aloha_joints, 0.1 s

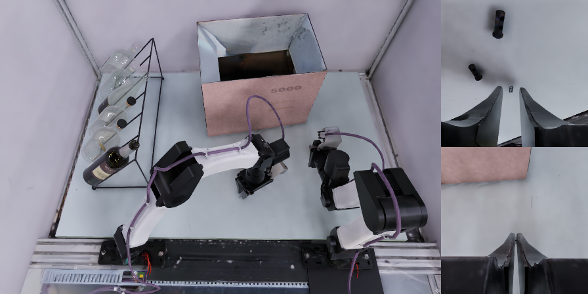R joints 6 88 10 63 0 0, 348 -270 64, 97 10 -24, 10 -99 -1, 3. L joints -60 129 101 -62 0 -3, 196 -36 20, 0 0 -100, -84 -54 0, 19. Camera -183 9 954, 51 3 -86, 2 -100 -3
[-1.042, 2.249, 1.756, -1.089, 0.002, -0.049, 0.23, 0.103, 1.535, 0.181, 1.103, -0.005, 0.005, 0.04]

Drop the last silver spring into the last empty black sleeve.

[-1.046, 2.256, 1.740, -1.070, -0.005, -0.033, 0.23, 0.103, 1.535, 0.181, 1.103, -0.005, 0.005, 0.02]
